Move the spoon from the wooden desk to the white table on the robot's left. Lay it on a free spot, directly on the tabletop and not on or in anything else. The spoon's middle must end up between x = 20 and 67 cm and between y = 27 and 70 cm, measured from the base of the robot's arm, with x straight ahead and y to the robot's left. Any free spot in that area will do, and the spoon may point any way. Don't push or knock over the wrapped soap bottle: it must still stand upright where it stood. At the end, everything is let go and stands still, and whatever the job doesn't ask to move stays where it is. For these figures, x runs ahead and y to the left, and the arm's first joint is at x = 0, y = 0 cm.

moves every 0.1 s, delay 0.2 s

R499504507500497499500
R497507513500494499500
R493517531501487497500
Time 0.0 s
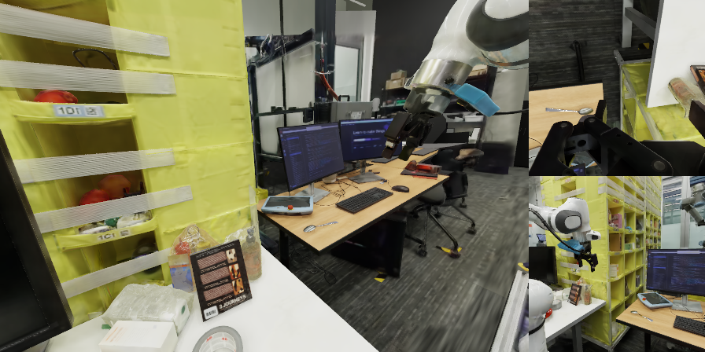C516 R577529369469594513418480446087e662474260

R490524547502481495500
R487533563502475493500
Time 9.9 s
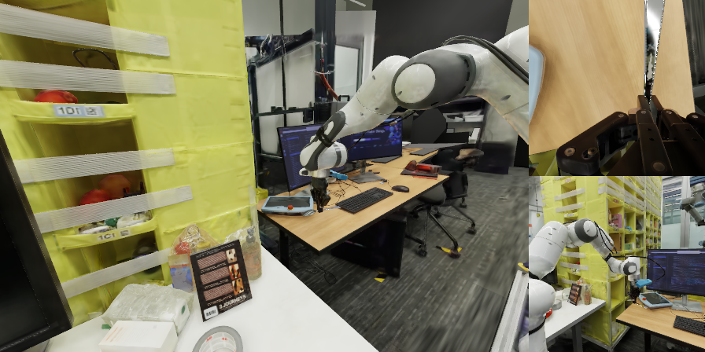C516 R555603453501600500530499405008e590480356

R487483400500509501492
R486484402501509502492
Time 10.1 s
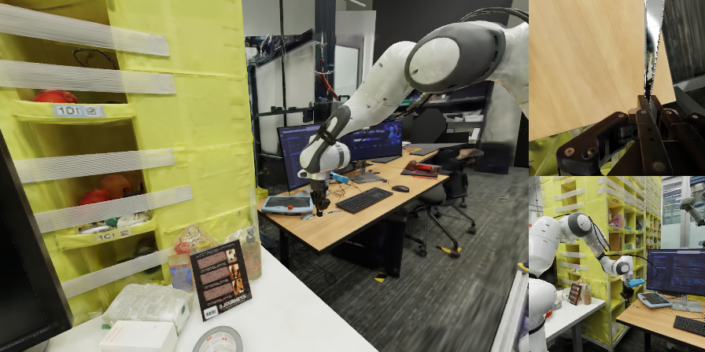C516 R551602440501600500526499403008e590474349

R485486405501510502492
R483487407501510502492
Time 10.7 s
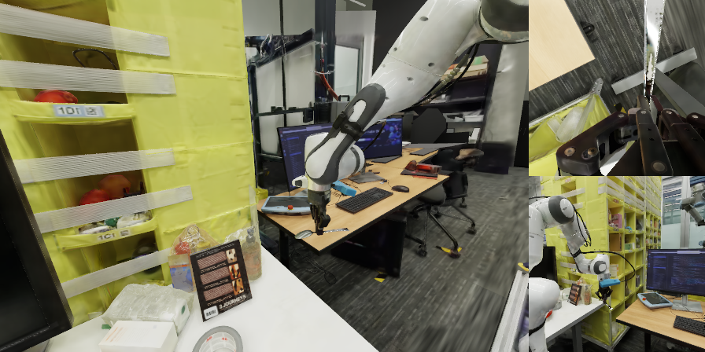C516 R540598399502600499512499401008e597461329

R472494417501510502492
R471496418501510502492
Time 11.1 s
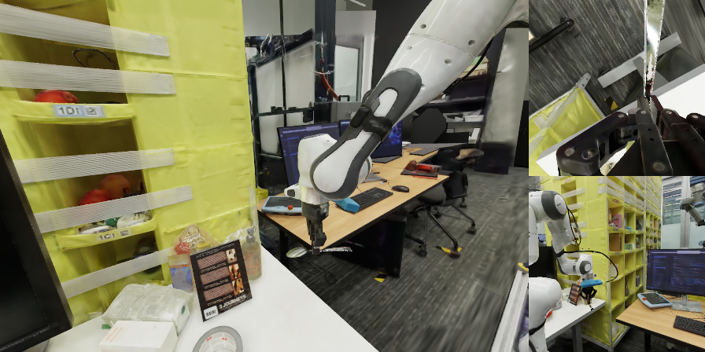C516 R530598373502600499502499400008e600457321

R470507435501507502492
R470511441501506501492
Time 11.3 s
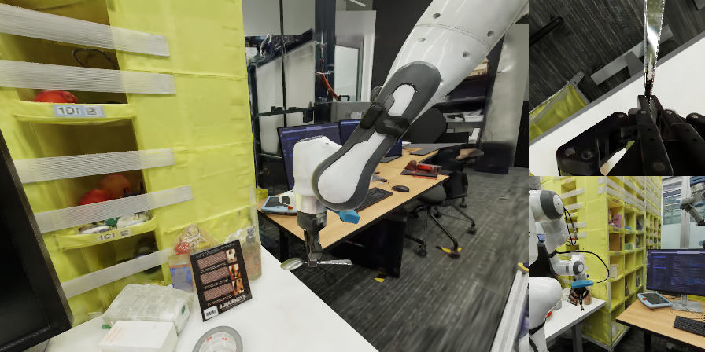C516 R526598363502600499499499400008e600457319

R472518451501504501492
R472526459
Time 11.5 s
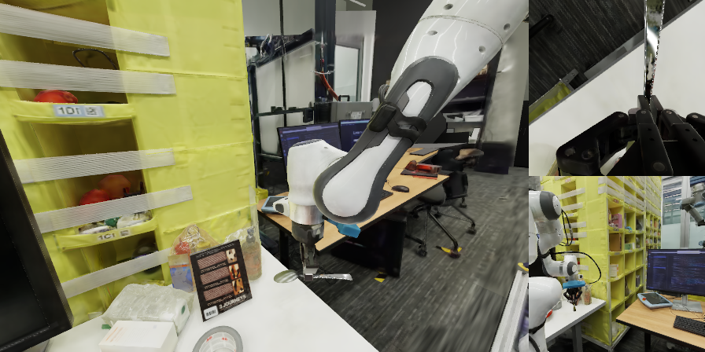C516 R519599350501600499494500400008e599457316

R475533470
R477538479
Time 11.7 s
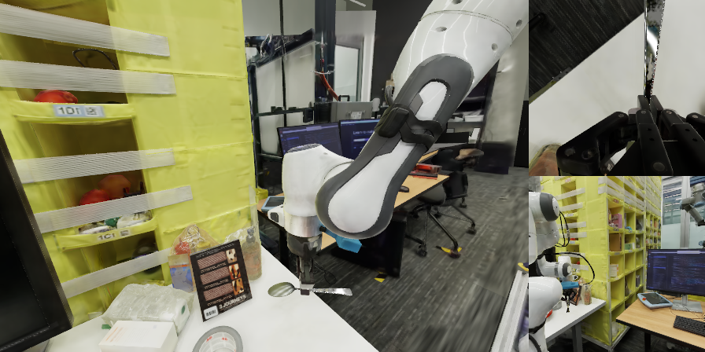C516 R517600343500600500493500400008e597457314

R482539488
R485539494
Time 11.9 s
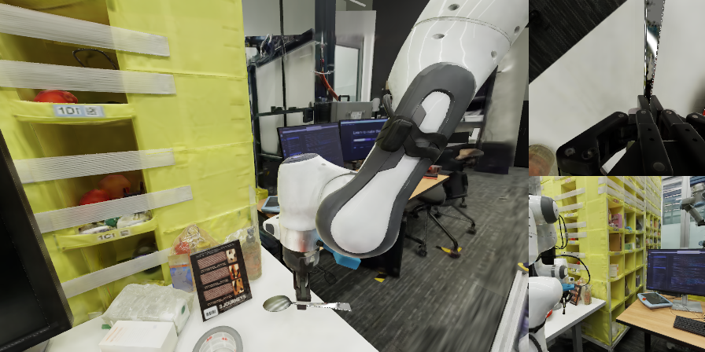C516 R513605336500600500492500400008e592459313

R489534498
R491529500
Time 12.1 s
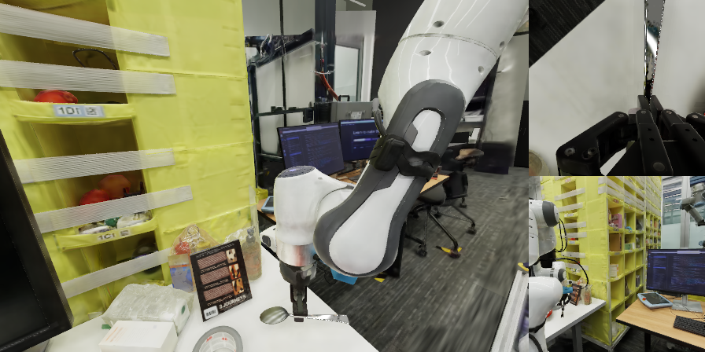C516 R511610333500600500492500400008e587462314

R492521500
R493515500
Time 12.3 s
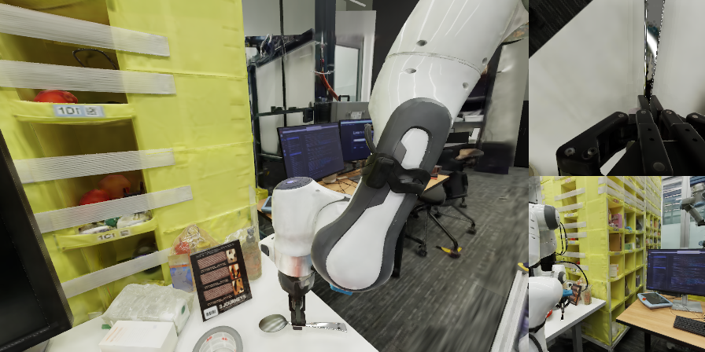C516 R510615333501600500492501400008e583464314

R494509500
R495505500
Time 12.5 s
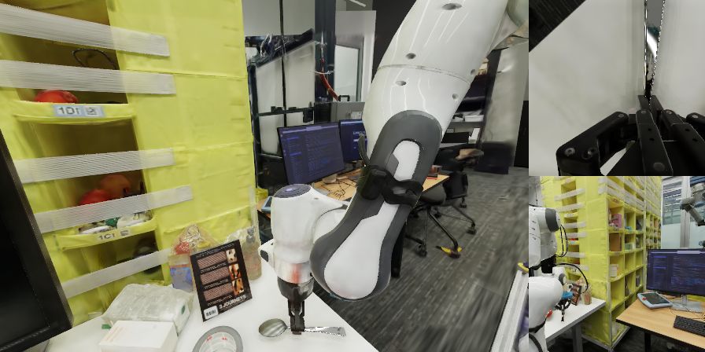C516 R510618333501600501492501400008e581466315

R495503500
R496502499
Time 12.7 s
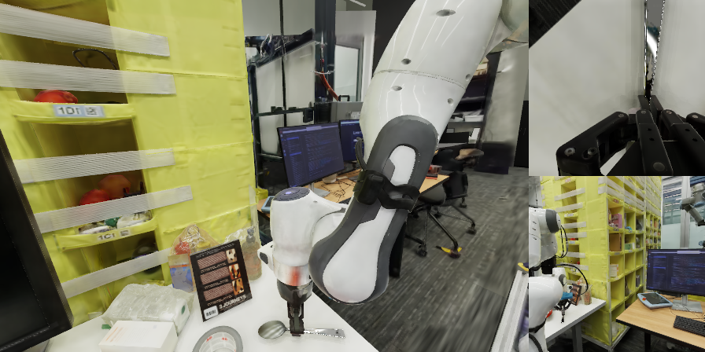C516 R510619333501600501492501400008e580467315

R497502499
R498502500
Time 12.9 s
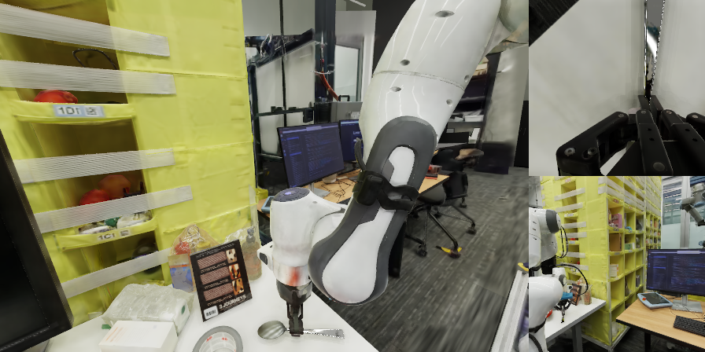C516 R509619333501600501492501400008e580467315

R499502500
hold
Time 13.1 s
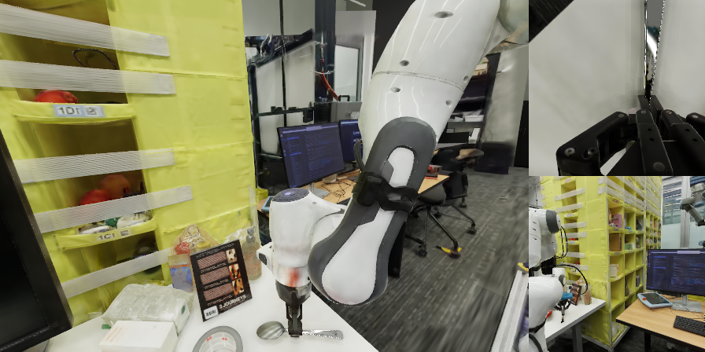C516 R509619333500600501492501400008e579467315

hold
hold
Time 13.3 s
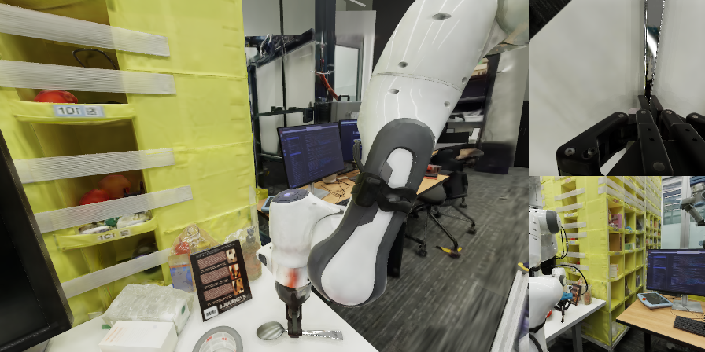C516 R508620333500600501492501400008e579467315

R500499500500500500514
R500498500500500500511
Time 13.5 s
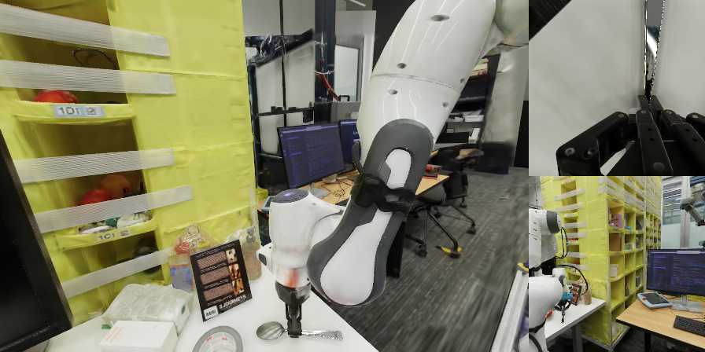C516 R508620333500600501492501400008e579467315

R500497500500500500523
R501496500500500500515
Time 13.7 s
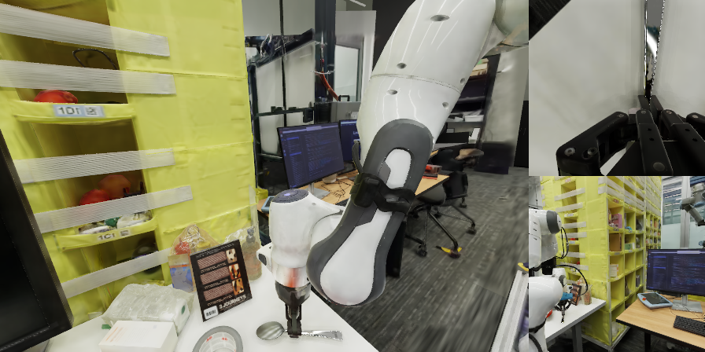C516 R508620333500600500491500400012e579467315

R501492500500500500520
R502487499500499500514
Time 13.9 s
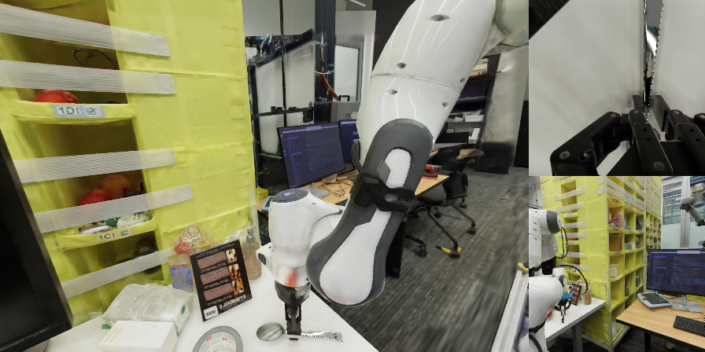C516 R508620333500600500491500400022e579467315

R503471499500499499519
R504456499500499499513
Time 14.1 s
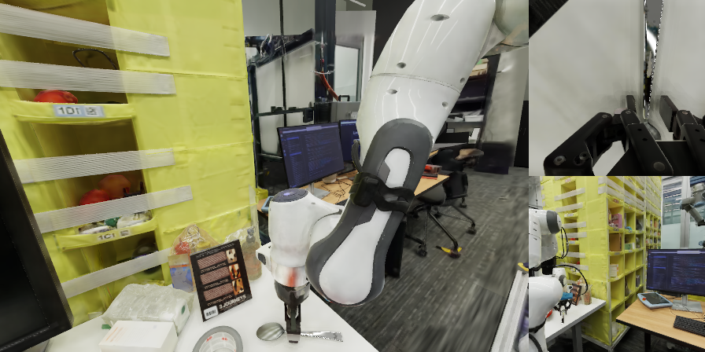C516 R508620333500600501491500400036e579467315

R506438499500499499528
R507426499500499499519
